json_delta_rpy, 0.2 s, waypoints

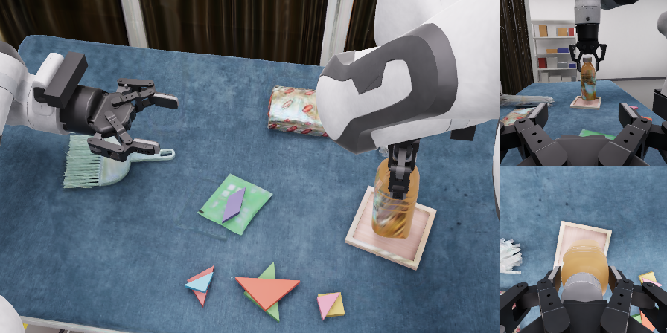R 432 -211 153, -1 -14 -99, -100 8 0, 55. L 475 143 143, -7 -100 0, -100 7 -2, 85. Camera -90 -79 820, 60 10 -80, 16 -99 0

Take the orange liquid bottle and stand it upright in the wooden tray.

{"right": {"position": {"x": 4.0, "y": 0.0, "z": -8.7}, "rotation": {"roll": 0.4, "pitch": -1.1, "yaw": 0.4}, "grip": 0.20}, "left": {"position": {"x": 0.1, "y": 2.0, "z": 9.8}, "rotation": {"roll": 0.1, "pitch": 1.1, "yaw": -0.4}, "grip": 1.00}}
